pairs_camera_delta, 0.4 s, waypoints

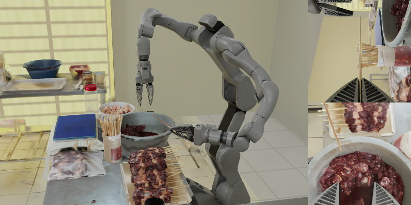R -51 3 1795, 3 98 17, -99 5 -11, 50. L 93 134 1572, -93 -13 33, -1 94 35, 2. Camera 905, 0 -94 -34

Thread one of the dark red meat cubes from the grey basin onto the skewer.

R: position x=+17 y=+3 z=+18 rotation rx=-0.2 ry=+8.8 rz=+3.4 grip=+1 | L: position x=+23 y=+20 z=-15 rotation rx=-0.4 ry=+0.0 rz=-0.6 grip=-2
